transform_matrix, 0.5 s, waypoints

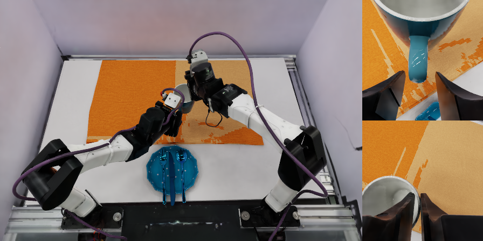R 404 -45 222, 79 28 -55, 34 -94 1, 8. L 326 22 143, 78 -49 -39, -53 -85 1, 44. Camera -168 11 964, 51 -1 -86, -1 -100 1
right matrix: 0.518 0.337 0.786 0.404 0.191 -0.941 0.278 -0.045 0.833 0.006 -0.552 0.222; gripper: 0.008
left matrix: 0.336 -0.530 0.779 0.326 -0.195 -0.848 -0.493 0.022 0.922 0.014 -0.388 0.143; gripper: 0.044

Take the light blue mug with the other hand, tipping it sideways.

right matrix: 0.519 0.337 0.785 0.404 0.192 -0.941 0.278 -0.045 0.833 0.006 -0.554 0.222; gripper: 0.000
left matrix: 0.286 -0.537 0.793 0.335 -0.176 -0.843 -0.508 0.017 0.942 0.005 -0.335 0.159
